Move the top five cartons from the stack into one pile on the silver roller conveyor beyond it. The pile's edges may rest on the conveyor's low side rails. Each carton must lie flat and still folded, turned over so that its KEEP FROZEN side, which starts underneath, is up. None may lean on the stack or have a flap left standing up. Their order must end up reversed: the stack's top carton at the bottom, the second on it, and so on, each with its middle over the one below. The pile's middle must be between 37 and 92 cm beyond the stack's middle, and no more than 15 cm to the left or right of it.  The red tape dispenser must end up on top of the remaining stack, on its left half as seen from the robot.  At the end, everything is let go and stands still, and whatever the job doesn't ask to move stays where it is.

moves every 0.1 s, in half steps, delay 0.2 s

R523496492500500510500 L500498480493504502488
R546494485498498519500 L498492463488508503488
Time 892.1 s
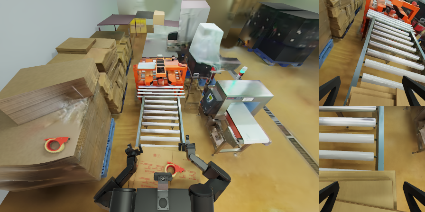C548 R567787376500583555600500500099e625758302 L452789379500540592595471512099e401779282

R580488477499502522500 L500480450487512508470
R582480477500502523500 L502482441484512508478
R574476478500500523500 L508486443486514505489
R572480477500500523495 L505482444486514505479
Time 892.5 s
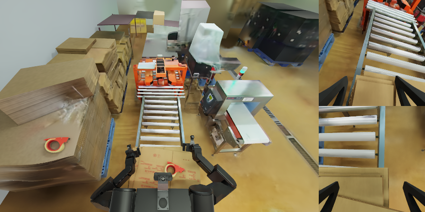C548 R578786374485583553599517501099e632755291 L452789370504552586597476510062e397774281

R583484480500502523495 L501488438482512507479
R587492480497504520500 L503486442485514506489
R599498484494510521500 L507488440485514504481
R598500483495508524500 L502492434484514505481
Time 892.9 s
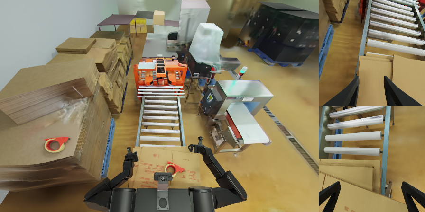C548 R585781369468579552594534507095e638750277 L452788361508561579598480505039e391769281

R594502485496508519500 L504494438485514506490
R587508480493510520495 L504502435485512506490
R575510474495506524495 L506508429484512505489
R570516473494506521500 L506514429482512504494
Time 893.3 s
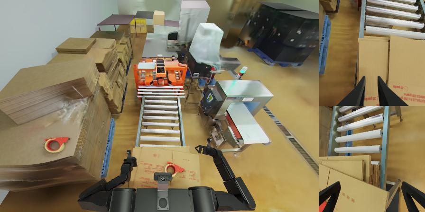C548 R598779365454573551586550506094e642745266 L452787349512570570599485499017e385762280

R566522469492508521500 L503518432485510504495
R554520465494506525500e500494463 L500524433488510503500e490492460
R551524466493506522500 L502528431486510505500e491494456
R544536455494506525495 L497528460493502502500
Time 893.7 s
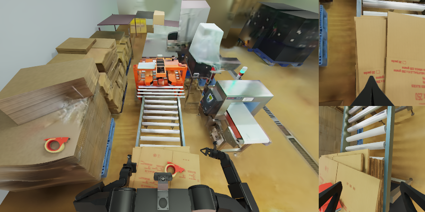C548 R606780358439563549574567506090e642744257 L453792334515579559599488491000e382759276

R535540444495506534495 L500524493
R525542456494508525500 L497522498
R520548457493508522500 L491524498
R511538448497504528500 L493522502
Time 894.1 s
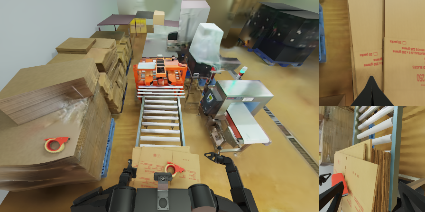C548 R610786349429553546561579504085e640746250 L454796329515581556599488490000e382759271

R516542452494508525500 L494522501
R512554444491506526493 L496520499
R510544447495504526493e468542466 L497518500
R513546450494508525500e467542468 L497518500
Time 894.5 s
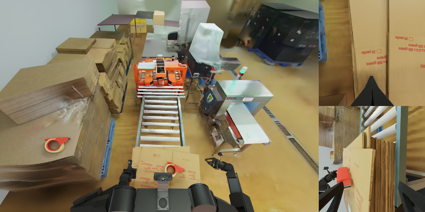C548 R610790341421542544549587504083e637750245 L453799329515581557599489490000e382759270

R512532471497510518500 L494514501
R514528475496506512500 L496512502e506510485
R512522474498504513500 L496512499e508512483
R510528473495506514500 L494510501
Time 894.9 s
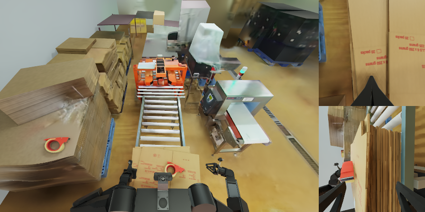C548 R609795333415531543536593503077e632756240 L454800329516581557599488489000e382760269

R509528474496506512500 L494510501
R508524479496506509500 L494512501
R509522482496506509500 L494510501
R508520479496504509500 L496510499
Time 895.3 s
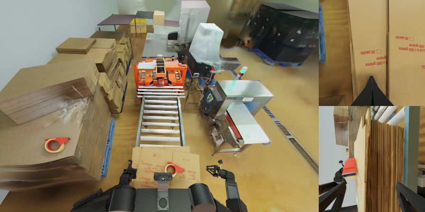C548 R609797330413526543530595503077e631758239 L454800329516580557599488490000e383760267

R507522480496506509500 L496510499
R507524480496506509500 L496510499
R508520483497506508500 L494510501
R508518489496506505500 L496510499e507508488
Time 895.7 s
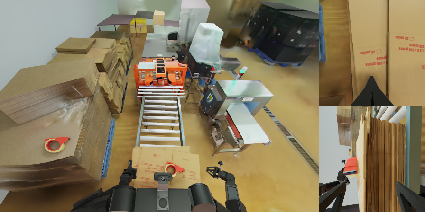C548 R609798328412522543525597502077e630759238 L454800329516580557599488490000e383761267

R507514490496504502500 L496510499e507508488
R506512492496504502500 L496510499
R506512492 L494510501
R506512492 L494510501
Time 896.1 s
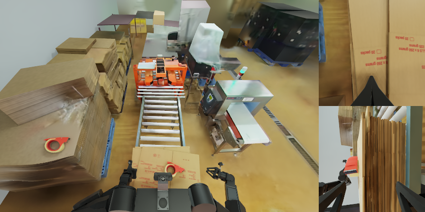C548 R610799327412521543524597502077e629760238 L454800330516580558599488490000e383761266

R505510494 L494510501
R502506497 L494510501
L494510501
L494510501
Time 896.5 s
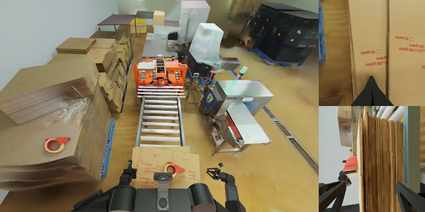C548 R610800326412521544523597500077e629760238 L454800330516580558599488490000e383761266

L494510501
L494510501
L494510501
L494510501
L490492500
L484472501
L459472502
L432476507
L438480503504500505500
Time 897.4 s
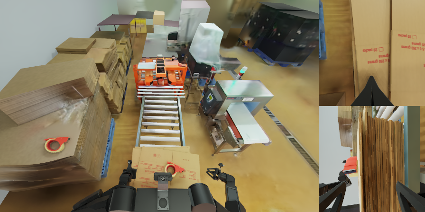C548 R610801326413521544523597500077e629760238 L452799329517582554599486491000e381758265

L456502502
L472516507
L467520498
L473522500e499494482
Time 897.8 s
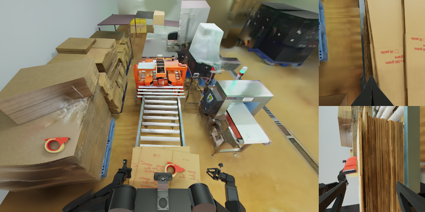C548 R610801326413521544523597500077e629760238 L443798330517581556599486490000e376748262

L491520506e505508484
L490524503
L503516500
L513508500
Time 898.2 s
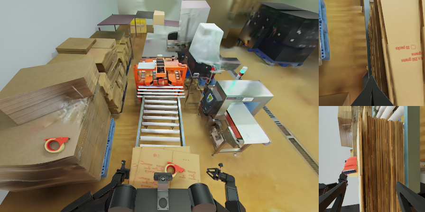C548 R610801326413521544523597500077e629760238 L439804329515582555599488490000e375747259

L517504500
L518498503
L514490511
L519488512
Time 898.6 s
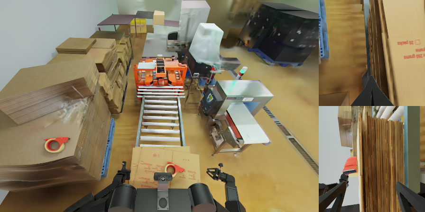C548 R610801326413521544523597500077e629760238 L440807328515582555599488491000e377750258

L521488508
L521486508
L517484508505502496500
L514484508505502496500
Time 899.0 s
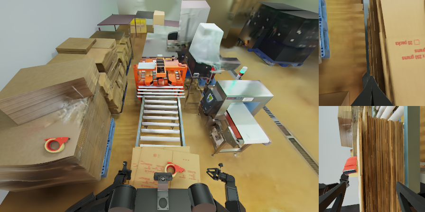C548 R610801326413521544523597500077e629760238 L442807328513583555599489492000e378752259

L510484507
L510484507
L510484507
L510484507
L507486508
L504492505
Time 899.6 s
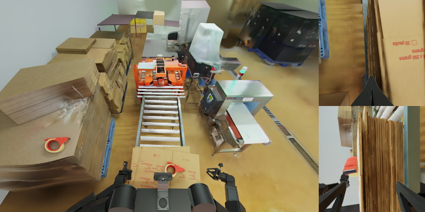C548 R610801326413521544523597500077e629760238 L443807329514582555599489491000e378753259

L502496504
L500496503
hold
hold
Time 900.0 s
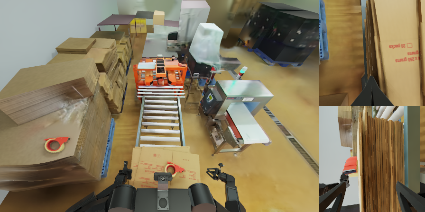C548 R610801326413521544523597500077e629760238 L443806329515582556599489491000e378753259

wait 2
L506500499
L513500500
L520502500
L522504497
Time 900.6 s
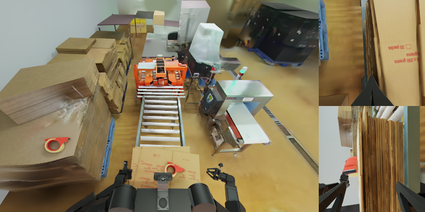C548 R610801326413521544523597500077e629760238 L444805330514581556599489491000e378753259

L520504497
L522502497
L525502496
L529502494
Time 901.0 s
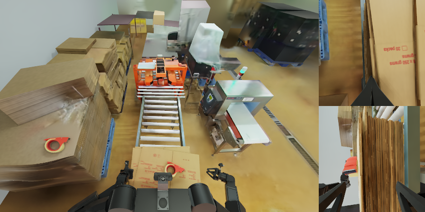C548 R610801326413521544523597500077e629760238 L446806330513581557599490492000e380757261

L530502493
L533502492
L536504492
L533504492e522530497
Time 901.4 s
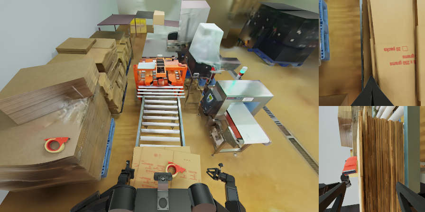C548 R610801326413521544523597500077e629760238 L448806331512581557599491493000e382760262

L533504492e522530497
L532506491
L530506490498504496500
L536506489496504495500
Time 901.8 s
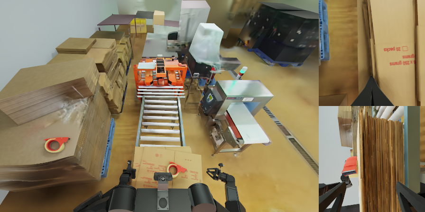C548 R610801326413521544523597500077e629760238 L450806331511581557599491493000e385763262

L540504490498506493500
L540504490499506492500
L537506488498506493500
L532506487498506493500
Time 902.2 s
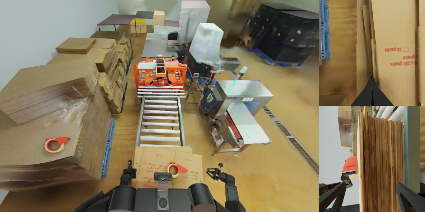C548 R610801326413521544523597500077e629760238 L451806331510581558600492494000e386765263

L531506488498506493500
L530506487495506494500
L530506487495506494500
L531504488498506493500
L531504488498506493500
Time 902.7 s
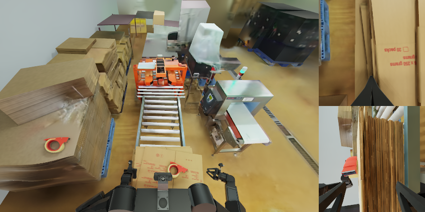C548 R610801326413521544523597500077e629760238 L452806331510581558600492494000e386765263

L530506487498506493500
L531506488498506493500
L530506487496506492500
L530506487495506494500
L528506486495506494500
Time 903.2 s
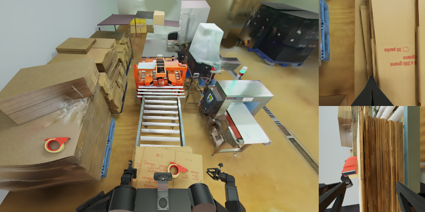C548 R610801326413521544523597500077e629760238 L452806331510581558600492494000e386766263

L530504487498506493500
L530506487498506493500
L528506486498506493500
L534504485498506493500
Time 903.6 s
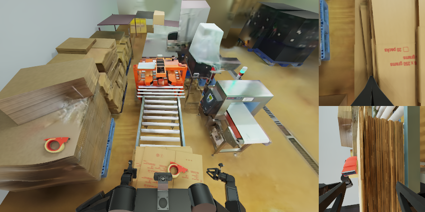C548 R610801326413521544523597500077e629760238 L452806331510581558600492494000e386766263

L536504485495506494500
L545504486495506494500
L550502487498506493500
L555504486499506492500
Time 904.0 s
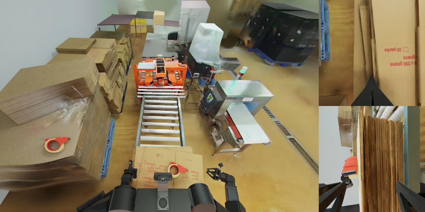C548 R610801326413521544523597500077e629760238 L452805331509581558600493494000e387767264

L556506485496506492500
L558508486496508492500
L559508484496508492500
L555508484495506494500
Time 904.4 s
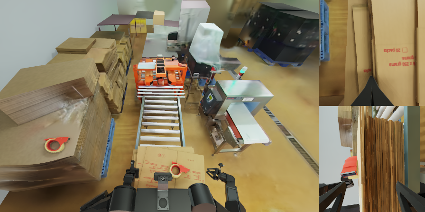C548 R610801326413521544523597500077e629760238 L457805331510580559600492494000e391771265

L556510485495506494500
L558510486495508494500
L555510484495508494500
L544510485494506495500
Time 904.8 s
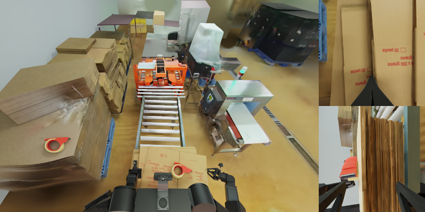C548 R610801326413521544523597500077e629760238 L462805331510580559599492494000e395775267

L542510484494506495500
L544510485496506495500e529526494
L546510485495506494500e532526494
L539512482494506495500
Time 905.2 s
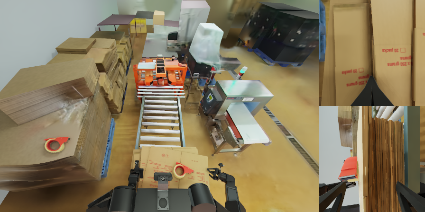C548 R610801326413521544523597500077e629760238 L465804332510580559599492494000e398778269

L531512486494506498500
L526514485494504498500
L530512487494504498500
L524514488496504499500
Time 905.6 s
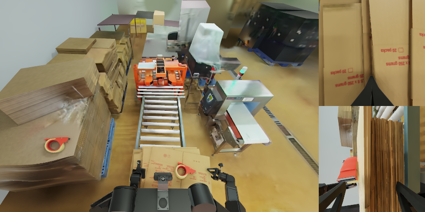C548 R610801326413521544523597500077e629760238 L470804331513580559599490492000e402781269

L517514490
L513514490
L513514490496502499500
L513514490
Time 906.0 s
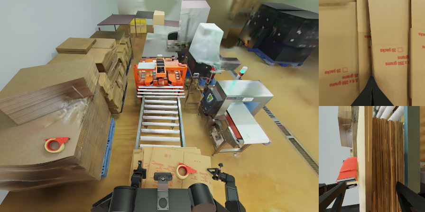C548 R610801326413521544523597500077e629760238 L472804331513580558599489492000e403782269

L510514490
L510514490494502501500
L508514489494502501500
L510514490
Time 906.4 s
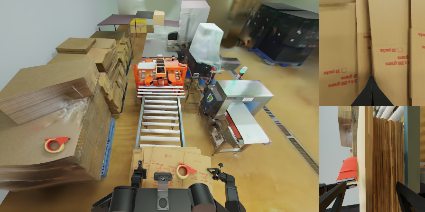C548 R610801326413521544523597500077e629760238 L472804331514580559599489492000e404782269

L510514490
L507512490
L507512490
L508512489
L510514490
L497502490
L487490490
L469492492
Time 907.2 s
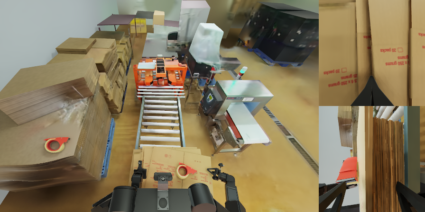C548 R610801326413521544523597500077e629760238 L472804331513580559599489492000e403782269

L454492498
L444500501
L451508496
L471516488
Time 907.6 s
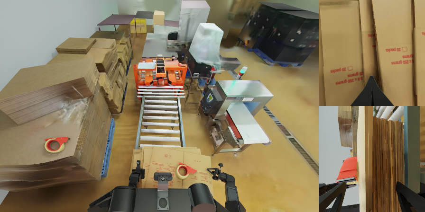C548 R610801326413521544523597500077e629760238 L468803330516581557599488490000e399778269

L485514494
L501514496
L508514493
L515514494
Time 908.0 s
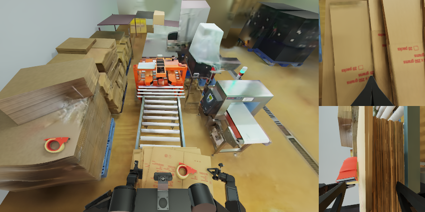C548 R610801326413521544523597500077e629760238 L465804330515580557599488490000e395775267

L520514493
L522514494
L529514494
L529514494497504498500
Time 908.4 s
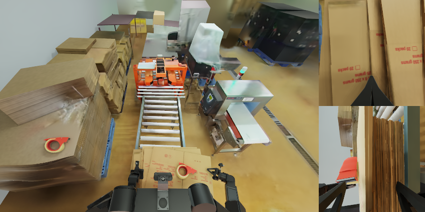C548 R610801326413521544523597500077e629760238 L466805330513580558599490492000e398778267

L533514490495506496500
L536514485494506495500
L542514484494506495500
L500500500500500500500
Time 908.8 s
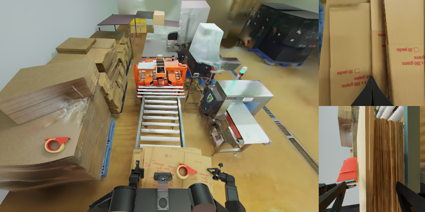C548 R610801326413521544523597500077e629760238 L467805332511580560599491494000e400779268

L500500500
L498502496
L498502496
L498502496
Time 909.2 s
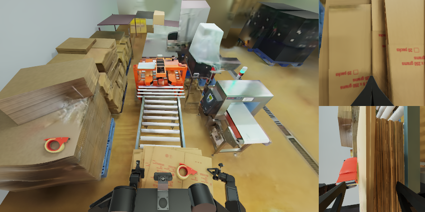C548 R610801326413521544523597500077e629760238 L467805332511579560599491494000e400780268

L498502496
L498502496
L498502496
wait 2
L498488499
L496474499
L505442504502516501514
L510414510506532502507
L529410522513536500509
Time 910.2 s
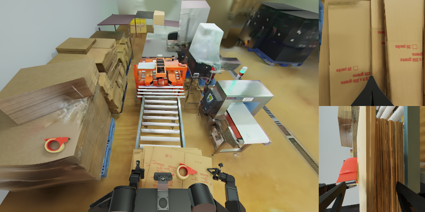C548 R610801326413521544523597500077e629760238 L468803330512582556599491492001e400779269

L552430514508534499500
L571454508504532498508
L578458513508530496507
L558468513505522496500
